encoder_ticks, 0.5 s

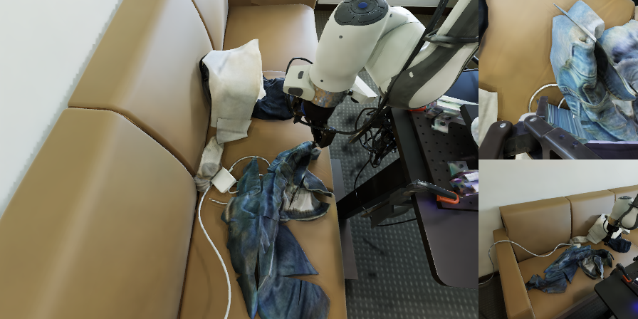R joints -14 34 2 -143 -31 176 -13, 416 -51 253, -3 -1 -100, -50 87 1, 89. Camera 568 312 789, 5 -44 -89, -100 -9 -1
1887,2433,2069,417,1695,4054,1898,89

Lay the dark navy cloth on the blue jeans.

1634,2487,2116,551,1784,3977,1812,89
